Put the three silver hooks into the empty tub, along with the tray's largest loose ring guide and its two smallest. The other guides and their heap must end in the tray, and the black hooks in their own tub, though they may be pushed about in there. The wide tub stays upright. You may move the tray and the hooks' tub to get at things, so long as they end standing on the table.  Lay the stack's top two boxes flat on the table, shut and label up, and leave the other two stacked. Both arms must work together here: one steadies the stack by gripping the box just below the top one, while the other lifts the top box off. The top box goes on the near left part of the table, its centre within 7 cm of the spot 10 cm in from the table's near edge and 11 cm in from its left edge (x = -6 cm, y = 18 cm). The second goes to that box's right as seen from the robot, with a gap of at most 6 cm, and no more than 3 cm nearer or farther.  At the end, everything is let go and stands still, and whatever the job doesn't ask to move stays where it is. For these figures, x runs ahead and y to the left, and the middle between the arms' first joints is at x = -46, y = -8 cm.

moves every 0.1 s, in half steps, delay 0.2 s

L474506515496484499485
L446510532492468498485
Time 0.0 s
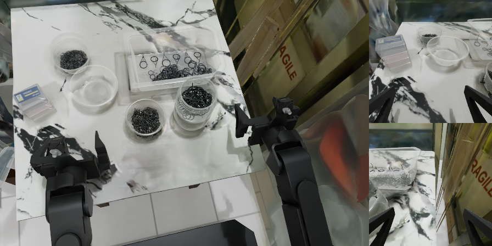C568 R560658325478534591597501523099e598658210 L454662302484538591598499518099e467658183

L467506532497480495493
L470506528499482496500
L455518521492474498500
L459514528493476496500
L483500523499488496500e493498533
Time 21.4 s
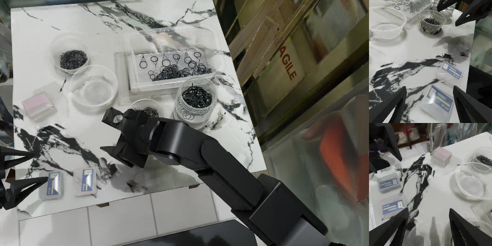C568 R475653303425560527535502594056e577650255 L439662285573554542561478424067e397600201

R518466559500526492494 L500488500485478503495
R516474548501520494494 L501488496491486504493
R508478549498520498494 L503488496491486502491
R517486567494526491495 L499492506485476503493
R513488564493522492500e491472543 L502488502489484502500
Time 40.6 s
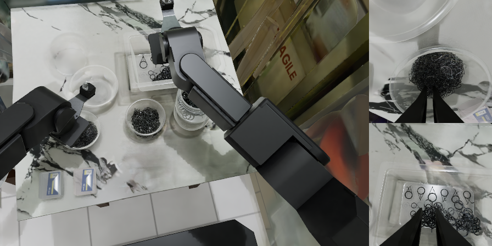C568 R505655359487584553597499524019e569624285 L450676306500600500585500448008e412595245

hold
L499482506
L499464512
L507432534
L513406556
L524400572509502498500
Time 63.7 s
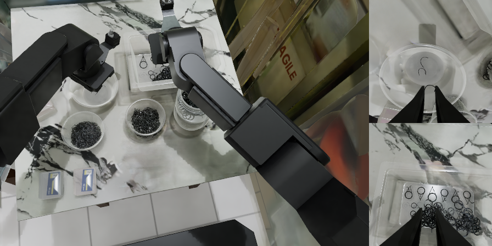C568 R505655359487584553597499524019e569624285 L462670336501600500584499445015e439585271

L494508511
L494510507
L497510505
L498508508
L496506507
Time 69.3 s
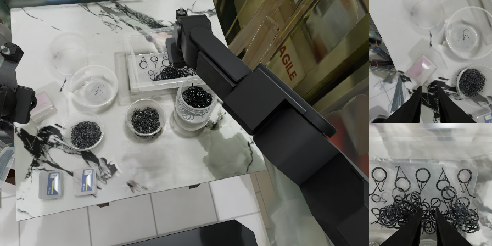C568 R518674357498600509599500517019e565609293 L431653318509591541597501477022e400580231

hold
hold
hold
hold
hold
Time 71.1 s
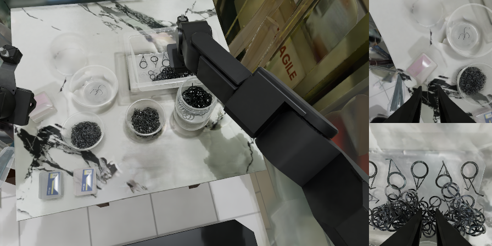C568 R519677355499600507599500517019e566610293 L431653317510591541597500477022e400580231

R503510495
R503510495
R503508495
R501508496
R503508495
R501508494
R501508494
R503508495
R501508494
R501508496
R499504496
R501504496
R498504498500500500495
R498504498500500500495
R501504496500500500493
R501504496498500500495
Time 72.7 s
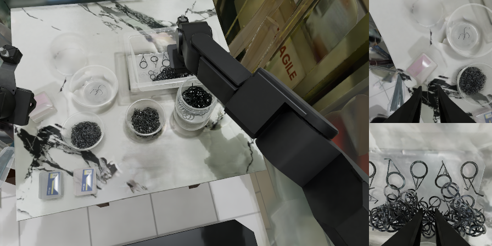C568 R519677355499600507599500517014e566610293 L431653317510591541597500477022e400580231

R502504498498500500495
R504504499500500500495
R504504499500502500495
R504504499498500500506
R502504498
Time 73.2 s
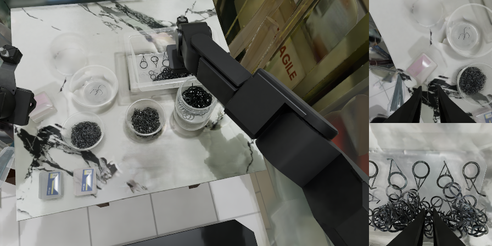C568 R519677355499600508598500517011e567610293 L431653317510591541597500477022e400580231

R504504499
R504504499
R504504499
R504504499
R504504499
R504504499
R501482515504502501500
R498460528508502502500
R502434531514490503500
R505410534519480506500
R503402525525470509500
R491412504524464511500
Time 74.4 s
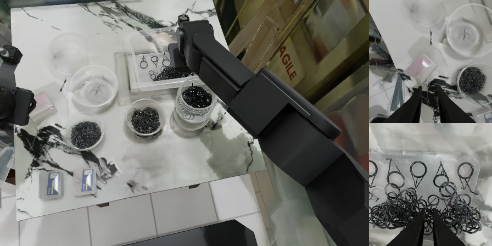C568 R522672357498599511598499521011e571611293 L431653317510591541597500477022e400580231

R462426486522460511500
R447434481520462510500e531484507
R424440482520464510500e503476513
R421444487521466506500
R426444493517474506500
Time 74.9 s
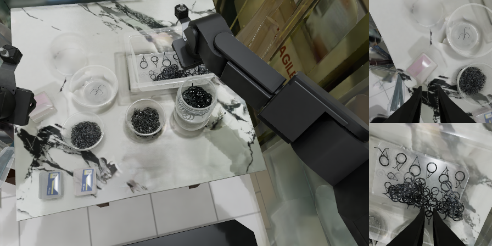C568 R517663352487597522587500549011e583612293 L431653317510591541597500477022e400580231

R420444493517476508500
R400440487518472510500
R393440484518470510500
R395440484518472510500
R401440485517472508500
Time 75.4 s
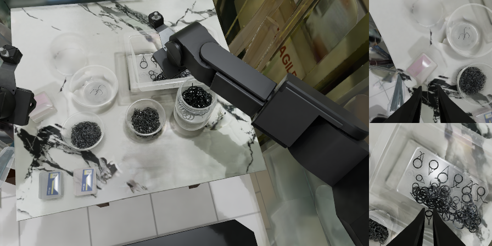C568 R503661348480594527576497565011e579611293 L431653317510591541597500477022e400580231

R403442486517472508500
R404444488517474508500
R409450487517474508500
R414456490517476508500
R418474491513480505500
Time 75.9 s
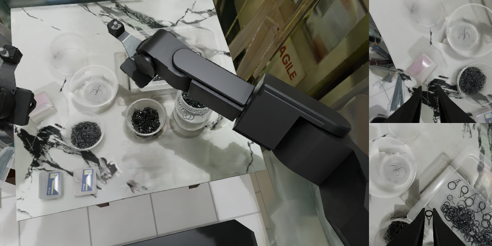C568 R484656342469590531560493580011e569610293 L431653317510591541597500477022e400580231

R418488493513482505500
R422496492511484504500
R443510498508492502500
R462518506
R472518506
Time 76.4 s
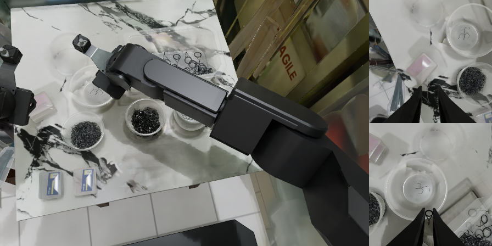C568 R468661338461586532548489587011e559609292 L431653317510591541597500477022e400580231

R475514503
R476506499
R478502499
R479498504
R479496504
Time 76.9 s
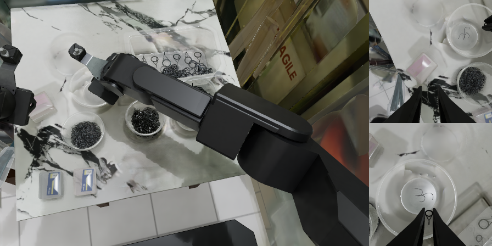C568 R466669339462586533549489587011e553609290 L431653317510591541597500477022e400580231

R477494501
R477494501
R477494501e475480501
R479494502e477478501
R480482506
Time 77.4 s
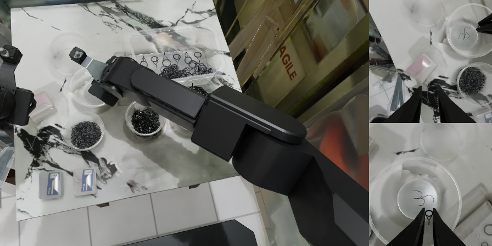C568 R465673339461586532549489587011e551609289 L431653317510591541597500477022e400580231

R478470508
R476466507
R476466505
R476466505
R476466505
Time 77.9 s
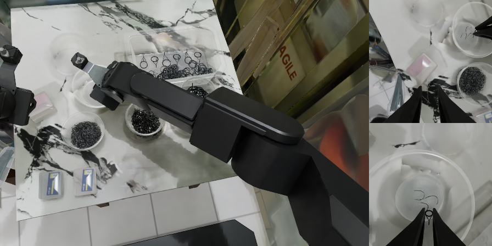C568 R466675338463587532548489587011e550609289 L431653317510591541597500477022e400580231

R478468506
R487478505
R496492501
hold
hold
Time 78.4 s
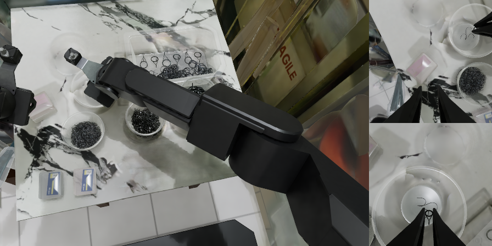C568 R463671339461586533548488587011e549607289 L431653317510591541597500477022e400580231

R500498500500500500514
R500498500500500500508
hold
hold
hold
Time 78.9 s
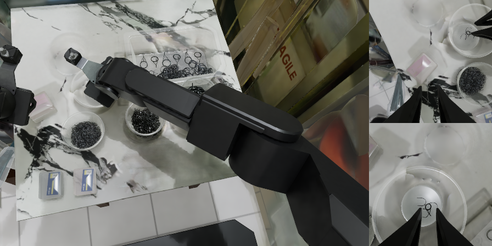C568 R463671339461586533548488587019e549607289 L431653317510591541597500477022e400580231

hold
R526466514494512499509
R550434527487524495509
R557412541490526500505
R564416546490530498500
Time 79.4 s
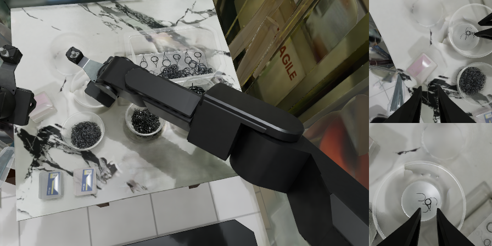C568 R467667339467590530554492583026e551606290 L431653317510591541597500477022e400580231

R565448530488528498500
R562468525488526499500
R547484518492516500500
R552492523494518499500
R565496522489524496500
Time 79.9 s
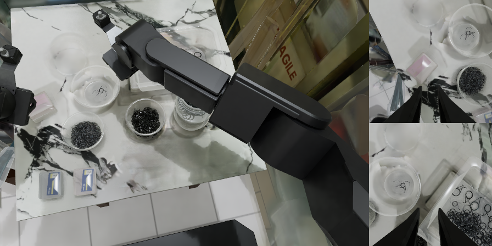C568 R482656347477593528573497569026e560603295 L431653317510591541597500477022e400580231

R553498521492518498500
R558500525492520498500
R567504522489526496500
R558502525493520496500
R562508525493520496500
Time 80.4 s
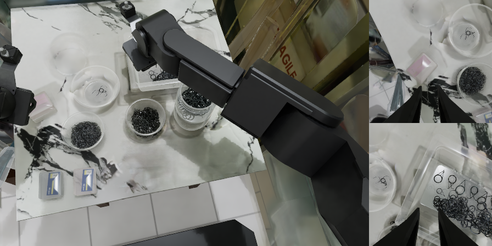C568 R496657351486597522585500553026e566603296 L431653317510591541597500477022e400580231

R570512525489526496500
R566514526489524496500e525482509
R573522530489524494500e523482509
R583526534492526488500
R571530523491524492500
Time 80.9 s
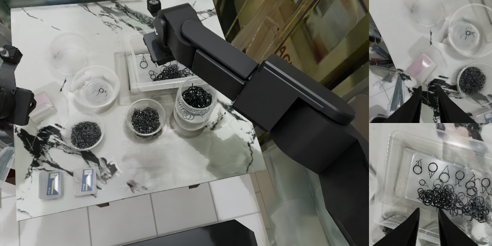C568 R507659354491599515593503538026e570602297 L431653317510591541597500477022e400580231

R570538519489522494500
R563540513489522494500
R561542513489520494500
R549536508491516496500
R532524503494512499500
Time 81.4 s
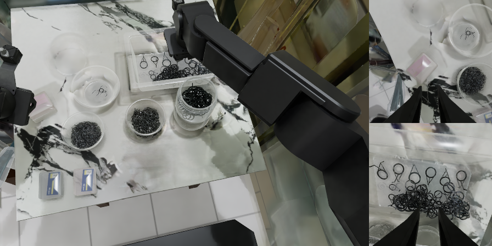C568 R519665358498600510597500524026e570601297 L431653317510591541597500477022e400580231

R519522496494508499500e502496502
R514524491494504499500e502496502
R527526498498502491500
R524520501499504496500
R523522497497506495500
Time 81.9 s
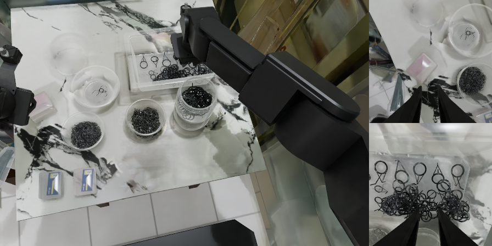C568 R521669357498600505598501520026e570601297 L431653317510591541597500477022e400580231

R522524492497504495500
R520526492496504497500
R518528492495502497500
R518526492495502497500
R518522492496504497500
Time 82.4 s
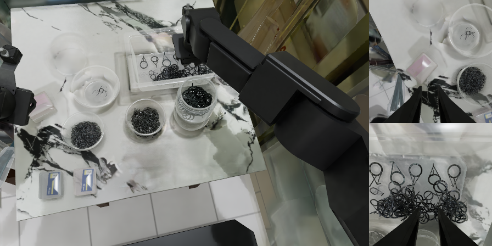C568 R523670357499600504598501518026e570601297 L431653317510591541597500477022e400580231

R514520491
R510520490
R510518492e502500500
R509512496e502498500
R515502505503500495500
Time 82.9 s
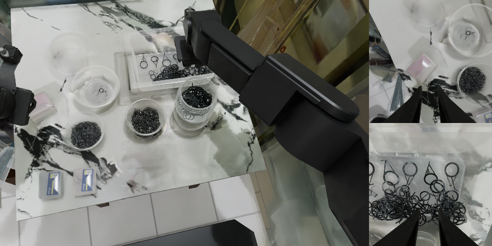C568 R522673355497600502598502517026e570601297 L431653317510591541597500477022e400580231

R507498504
hold
hold
R496500499
hold
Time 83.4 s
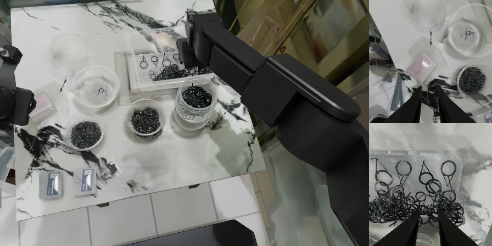C568 R525673356500600503599500517026e571601297 L431653317510591541597500477022e400580231

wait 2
R500508492498500500495
R502514488498500500495
R502514488
R505518487
R505518487496500499500
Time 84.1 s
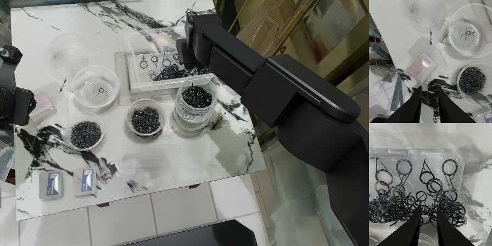C568 R525675355500600503599500517022e571602297 L431653317510591541597500477022e400580231

R505518487
R505518487
R505520487496500499500
R504516489e498496502
R504510493e498494502
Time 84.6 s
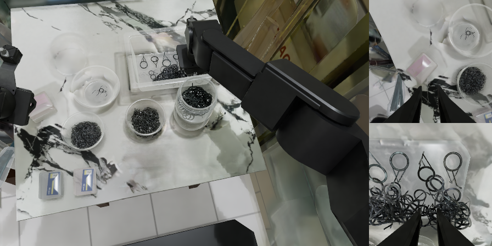C568 R525677353500600501599500517022e572603297 L431653317510591541597500477022e400580231

R511510496499496494500
R507510495
R507510495
R507510495
R507510495
